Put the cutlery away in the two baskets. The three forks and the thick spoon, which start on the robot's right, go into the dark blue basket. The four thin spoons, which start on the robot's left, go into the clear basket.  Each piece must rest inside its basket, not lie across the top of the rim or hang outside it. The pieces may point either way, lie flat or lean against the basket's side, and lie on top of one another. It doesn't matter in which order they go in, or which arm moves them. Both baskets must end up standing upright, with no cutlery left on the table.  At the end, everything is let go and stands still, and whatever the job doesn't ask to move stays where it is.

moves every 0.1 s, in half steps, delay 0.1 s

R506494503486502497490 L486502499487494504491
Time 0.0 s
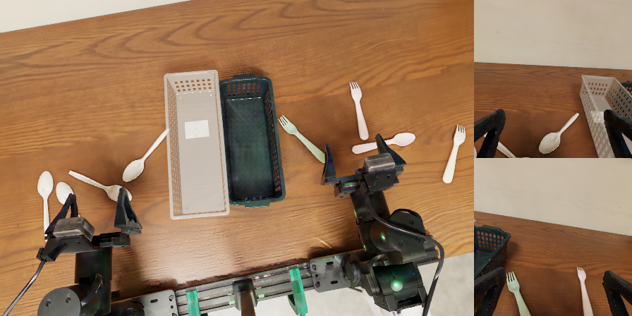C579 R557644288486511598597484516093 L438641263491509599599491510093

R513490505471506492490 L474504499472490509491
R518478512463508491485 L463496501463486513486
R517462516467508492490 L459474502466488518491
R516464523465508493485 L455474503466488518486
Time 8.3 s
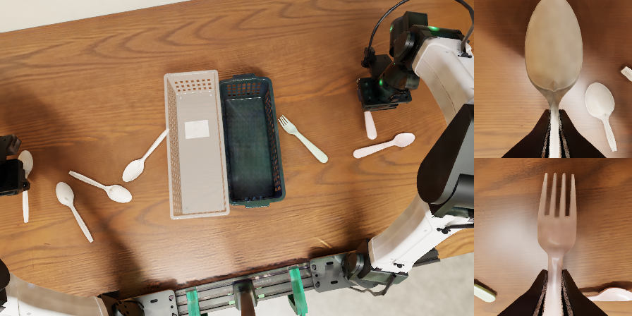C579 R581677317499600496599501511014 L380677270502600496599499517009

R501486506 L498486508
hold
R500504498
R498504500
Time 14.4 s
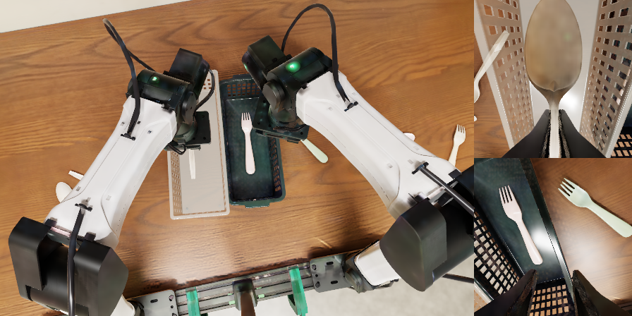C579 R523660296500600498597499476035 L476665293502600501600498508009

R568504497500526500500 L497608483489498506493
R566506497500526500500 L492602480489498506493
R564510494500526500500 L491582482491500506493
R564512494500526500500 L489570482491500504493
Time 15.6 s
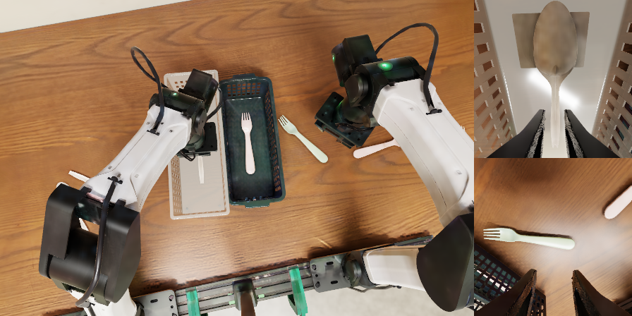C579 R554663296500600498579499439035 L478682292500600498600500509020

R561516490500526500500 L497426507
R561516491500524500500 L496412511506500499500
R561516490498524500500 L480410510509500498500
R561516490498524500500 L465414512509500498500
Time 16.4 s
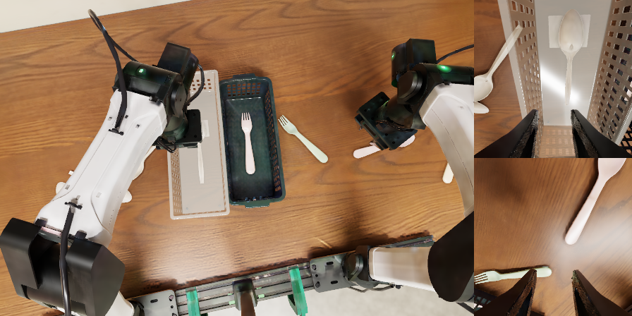C579 R574665297500600500560500420035 L472662292500600497600500508032

R556526486496522501500 L406504492500534502500
R558530487493522503500 L407516486497536504500
R556536486493522503500 L413534485497536504500
R555536488493520503500 L420544491500536502500
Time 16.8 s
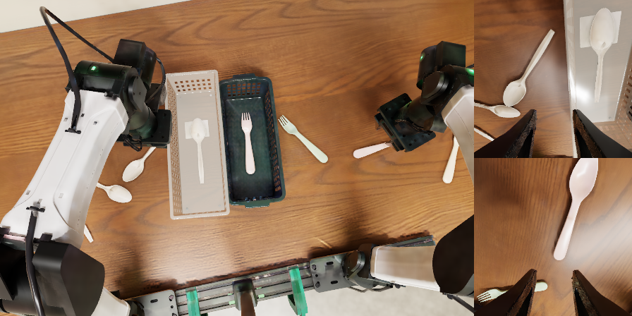C579 R585667296500600502547501412035 L457661292501600497600499495035

R534528490493514503500 L443536489500528502500
R526534491493512503500 L458538488500526502500
R522536494495512503500 L469542492500524502500
R524538492495512503500 L469546490498520502500
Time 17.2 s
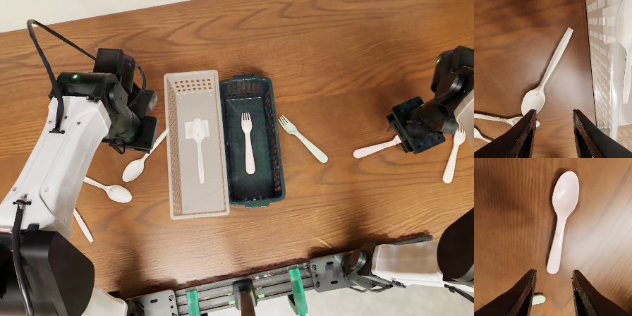C579 R590669296500600501541501409035 L450666292501600498599499484035

R516536489493512503500 L471540490498516502500
R507538487493510503500 L476540487495514503500
R503538484493510505500 L480542486495512503500
R501538482491510504500 L482542486495510503500
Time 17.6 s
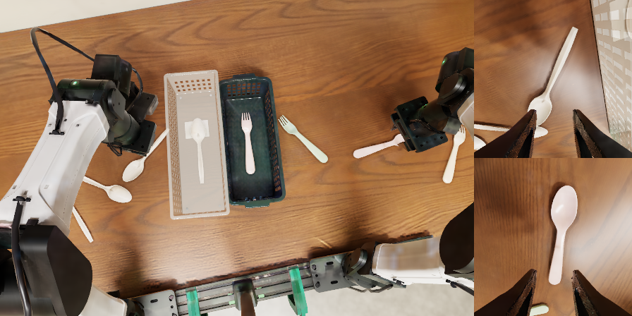C579 R594672297500600502536502407035 L448671292501600500597499476035

R500538482491510504500 L480542486493510503500
R500538482493510505500 L480542486493510503500
R500538482493510505500 L480544486493508503500
R500536482491508504500 L481546484491508502500
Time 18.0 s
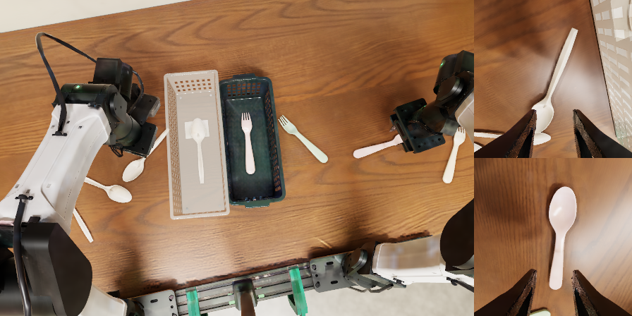C579 R594674297500600502534502406035 L447673293501600501596499472035

R498532481491506504500 L481542484491506502500
R498528481493506505500 L483538484491504502500
R497526483493504503500 L483534484491502502500
R497524483493504503500 L483532484491502502500
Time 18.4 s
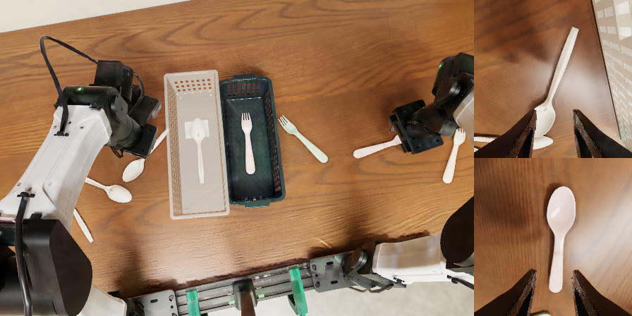C579 R594675297500600502532502405035 L447674292501600501595499470035

R497524483493504503500 L483532484491502502500
R499520485493504503500 L483532484491502502500
R500512492 L487526485491502502500
R501504496 L491514492
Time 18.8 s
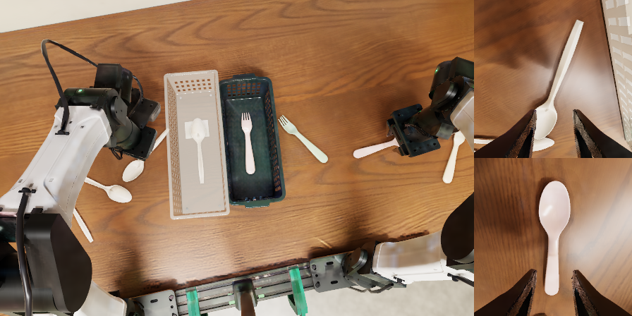C579 R594678295499600499530499405035 L446677291501600498595498469035

L496504499
hold
hold
hold
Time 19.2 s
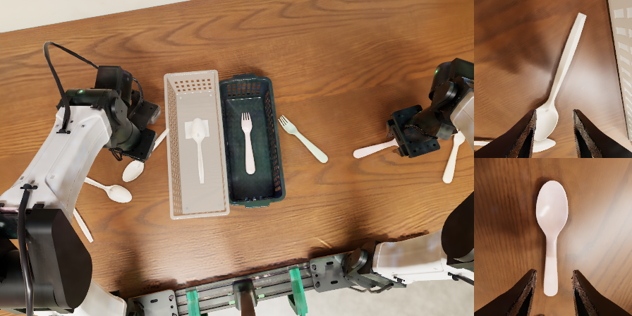C579 R594678295499600499530499405035 L446678290501600497595498468035

R498506502 L496476499502498502500
R496510501 L496452499
R494514501 L496446501
R490516500 L497444514508496500500
R489516502 L499476518512496500500
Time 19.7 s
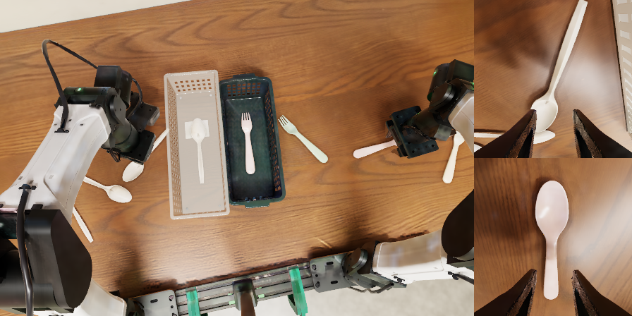C579 R594679295499600499529499404035 L445677288500600493595498469035

R487516502 L499506516512494500500
R487516502 L500530510510494502500
R485514501 L501548496504494501500
R487528504 L501552496
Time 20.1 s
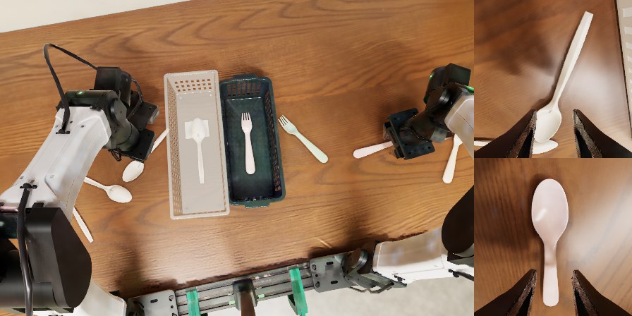C579 R594682295499600499528499404035 L445679291500600497595499469035

R489542504 L502554492498494500500
R488542500 L502544492496494501500
R486532497 L501530494498494502500
R489516502 L502514498
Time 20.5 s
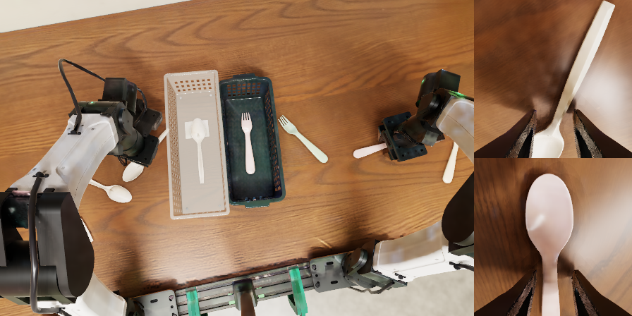C579 R594688295499600499528499404035 L444688290500600498595500469035

R489510502 L502508498
R489510502 L502508498
R489510502 L502508498
R489512502 L502510498
R489512502 L502510498
R489512502 L502510498
R489512502 L502510498
R489512502498496502465 L502510498500498500465
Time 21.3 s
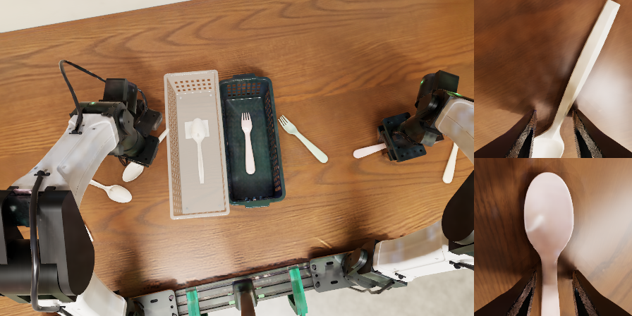C579 R594689295499600499528499404035 L444689290500600498595500470035

R489510502498496502465 L502510498500498500465
R489510496496496501488 L505506493496496499488
R490510498498496502488 L506506491496496497492
R488502498498496502488 L505500493496496497492
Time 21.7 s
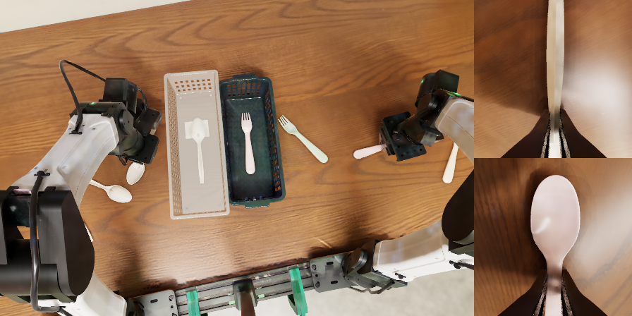C579 R594689296499600500528500404014 L444689291498600499595501470009

R489496496 L505492493496496497492
R490468498 L505466493
R490442500 L505438497
R494416509 L505412507
R504392531513496494490 L506392524513496498492
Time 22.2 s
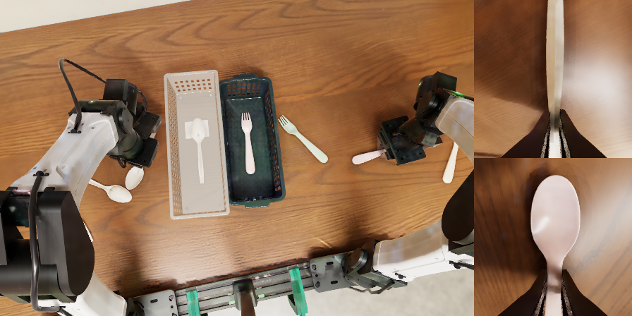C579 R592687291496600492528494404014 L444687287498600492595499470009

R507410538518496493490 L504408529517498497492
R506440534516498493490 L505434527517496497492
R500464522511498496490 L505460517511496498492
R499468516509498496490 L506466513509498498492
